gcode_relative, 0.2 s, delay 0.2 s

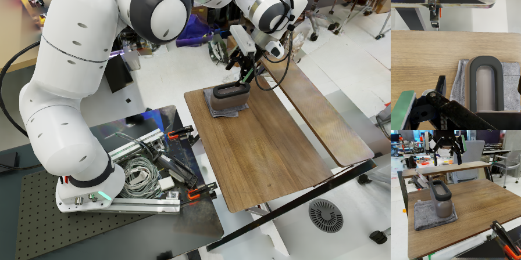R 542 228 226, -48 6 -88, 0 100 7, 88. Camera 209 -374 833, 17 55 -82, 96 -29 0

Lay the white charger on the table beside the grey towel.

G91 G1 X-22.8 Y-19.6 Z-0.1 A0.3 B-0.7 C0.3 S88.2
